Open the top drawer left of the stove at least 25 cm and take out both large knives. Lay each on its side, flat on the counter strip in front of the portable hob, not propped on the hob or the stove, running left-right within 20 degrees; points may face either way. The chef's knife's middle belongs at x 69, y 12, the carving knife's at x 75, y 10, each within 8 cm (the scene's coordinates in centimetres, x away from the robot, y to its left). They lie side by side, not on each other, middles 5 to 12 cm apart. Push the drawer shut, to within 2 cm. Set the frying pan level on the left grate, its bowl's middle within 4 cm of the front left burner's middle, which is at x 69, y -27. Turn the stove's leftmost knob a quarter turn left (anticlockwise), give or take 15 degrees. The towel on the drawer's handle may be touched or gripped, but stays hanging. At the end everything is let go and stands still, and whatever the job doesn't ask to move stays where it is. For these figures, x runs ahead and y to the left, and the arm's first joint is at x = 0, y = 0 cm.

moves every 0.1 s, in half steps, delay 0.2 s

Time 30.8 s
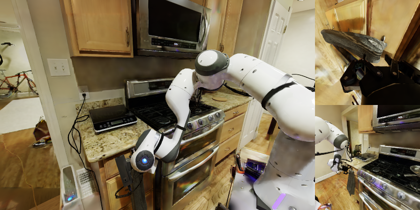C519 R464643412476566571460426555060e554511394

R492502515502502501460
R492500517502502501460
R492500517502502501460
R492500517502502501460
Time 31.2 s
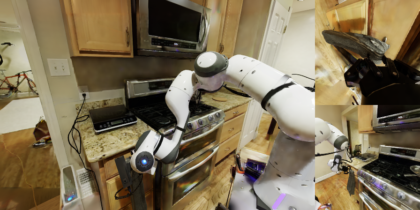C519 R464644411476566571460427555044e554512394

R492502517
R492502517
R492502517
R492502517
R492502517
R492502517
R492502517
R492502517
R492502517
R492502517
R492502517
R492502517
R507500496
R520498476
R539496452
R555496429
R555498429
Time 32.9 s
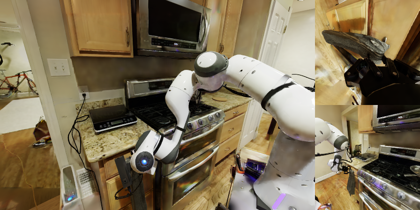C519 R464643411476566571460426555043e554512394

R570502408
R582504392496502501460
R584504390496500499460
R590504382496500499461
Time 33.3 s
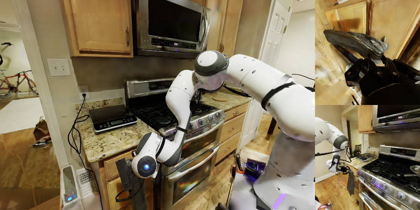C519 R467642407475564573461425553040e554511393

R593504377
R592504381
R593504379494502500490
R595504376493502498490
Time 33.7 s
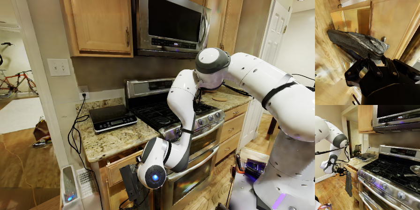C519 R474642397475563573461424552040e553508392

R590504382493502498490
R591504379493502498490
R593504379493502498490
R588504384493502498490
